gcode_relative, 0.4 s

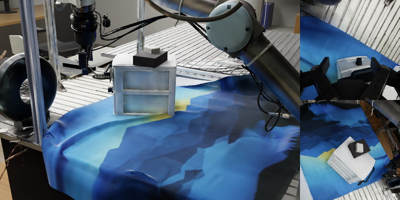R 830 117 189, 18 -25 -95, 42 -85 31, 87. Camera 33 1107 564, 44 -82 -37, -88 -48 1

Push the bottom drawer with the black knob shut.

M2
